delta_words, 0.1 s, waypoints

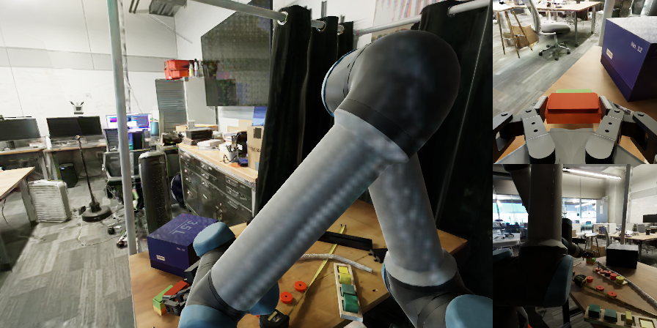R -191 477 531, -76 42 50, 55 1 83, 60. Camera 552, -1 25 97, 100 2 0

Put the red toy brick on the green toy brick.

R left 40 down 7 away 29 tipaway 1 close 40
